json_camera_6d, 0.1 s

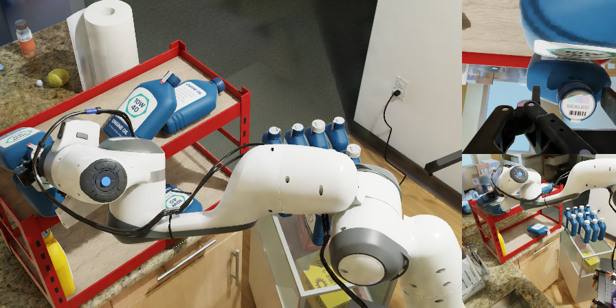R -383 3 1188, -56 -11 82, -74 52 -43, 66. Camera 1315, 0 -70 -72
{"arm": {"position": [-0.383, 0.003, 1.188], "rotation": [0.381, 0.846, 0.372, -0.738, 0.521, -0.429], "gripper": 0.066}}

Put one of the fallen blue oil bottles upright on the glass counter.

{"arm": {"position": [-0.391, 0.001, 1.189], "rotation": [0.374, 0.839, 0.394, -0.729, 0.529, -0.434], "gripper": 0.066}}
